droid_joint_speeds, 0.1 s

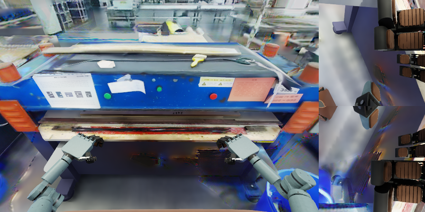R joints 115 -81 -63 -49 -82 -52 61, 519 -356 -29, 9 0 -100, -100 1 -9, 59, tips -75 -67 113, -88 -140 119, -61 -144 115, -14 -81 61, 6 -92 53. L joints -96 -91 -123 50 -110 -60 -38, 528 339 -28, 9 0 -100, 100 -2 9, 59, tips -75 72 110, -85 144 115, -57 147 113, -12 83 62, 8 92 53. Torso joints 187. Base. Camera 53 0 677, 78 -1 -63, 0 -100 0

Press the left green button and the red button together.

[-0.19, -0.04, -0.04, -0.48, -0.11, 0.09, 0.32, 0.57, 0.000, 0.000, 0.000, 0.000, 0.000, 0.000, -0.018, -0.038, 0.003, 0.000, 0.000, 0.000, 0.000, 0.000, 0.000, 0.22, -0.06, 0.02, 0.51, 0.08, 0.07, -0.27, 0.57, 0.000, 0.000, 0.000, 0.000, 0.000, 0.000, -0.013, 0.033, 0.002, 0.000, 0.000, 0.000, 0.000, 0.000, 0.000, 0.000, 0.000, 0.000, 0.00]
